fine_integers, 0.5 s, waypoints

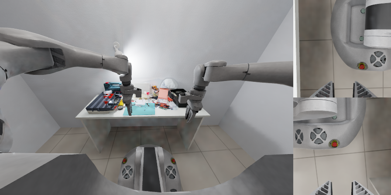R 189 -270 155, 0 0 -100, 100 -4 0, 26. L 259 151 155, 0 0 -100, -100 -4 0, 26. Base. Camera -238 24 585, 86 0 -50, 0 -100 0
18916,-26955,15530,-22608,-21804,23,2628,25893,15107,15488,22599,-21773,-46,2633,0,0,0

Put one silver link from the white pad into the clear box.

18944,-26971,15535,-22615,-21800,21,2641,25885,15134,15477,22601,-21775,-55,2659,2395,238,0
